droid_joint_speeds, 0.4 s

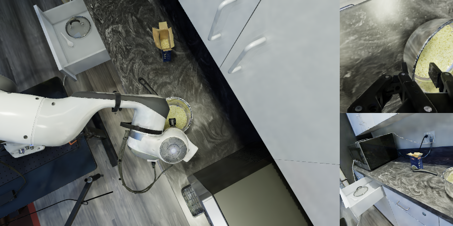R joints -27 37 -7 -83 20 119 -20, 629 -349 100, 12 19 -98, 39 90 22, 39. Camera 577 -409 897, 10 18 -98, 88 -48 0

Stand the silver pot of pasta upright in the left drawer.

[0.00, 0.02, 0.01, -0.01, 0.00, 0.03, 0.00, 0.55]
